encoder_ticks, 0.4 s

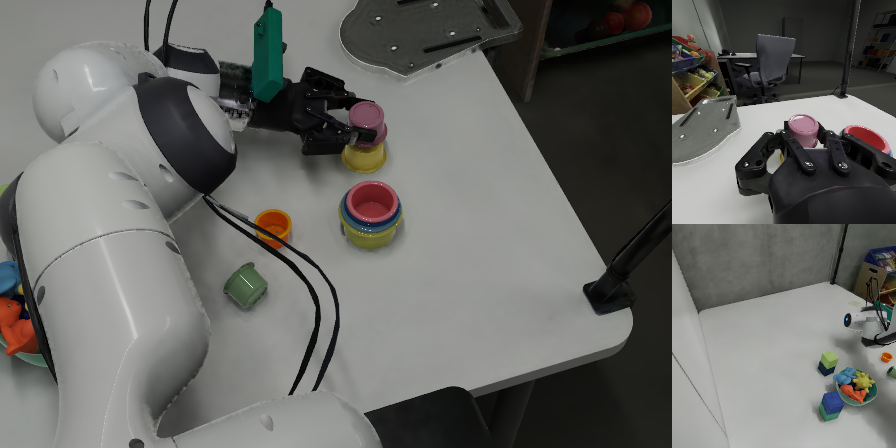R joints 6 84 -27 -60 -46 110 -46, 620 -350 85, -27 -91 -30, -96 29 -1, 49. Camera -251 -8 1152, 55 -19 -81, -32 -95 0
2115,3005,1742,1371,1526,3299,1527,49

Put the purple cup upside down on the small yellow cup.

2103,3035,1745,1407,1522,3310,1516,9
